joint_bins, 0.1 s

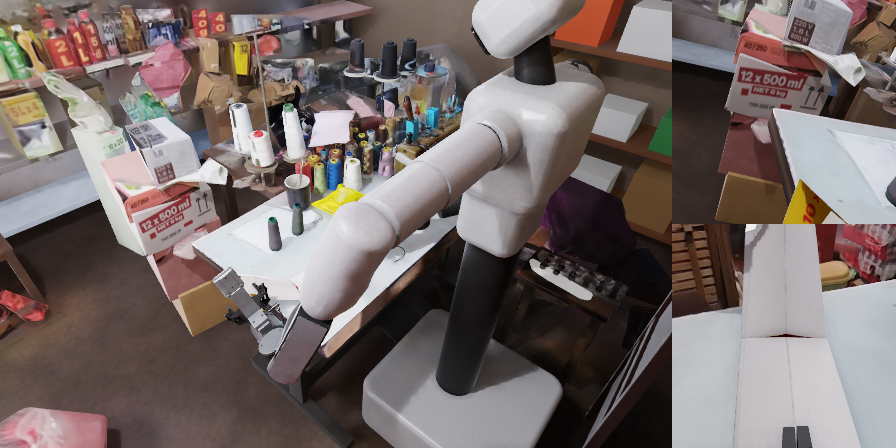R joints 3 8 -54 -82 1 5 17, 293 230 31, 32 89 -32, 94 -34 1, 0. L joints -2 90 73 -80 -116 -40 -41, 343 511 85, 89 -27 -37, -16 -94 31, 68. Camera -284 864 861, 53 -57 -63, -73 -68 -1

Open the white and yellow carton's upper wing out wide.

128 128 128 128 128 128 128 0 127 118 127 143 124 136 119 251
